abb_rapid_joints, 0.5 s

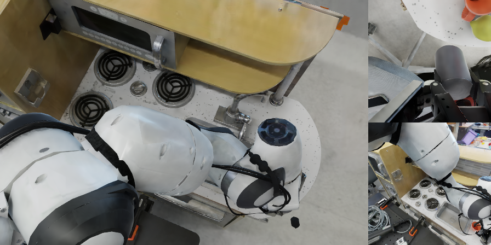R joints -10 56 -27 -99 2 153 86, 507 -435 113, -13 -32 -94, 92 -40 0, 37. Camera 286 -261 1081, 31 14 -94, 42 -91 0
MoveAbsJ [-10.3,56.1,-27.5,-99.2,1.5,153.1,86.2], vmax, fine, tool0;
g_MoveTo 37.3;

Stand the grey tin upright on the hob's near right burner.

MoveAbsJ [-1.5,44.9,-29.1,-111.7,-2.1,155.4,83.5], vmax, fine, tool0;
g_MoveTo 0.0;
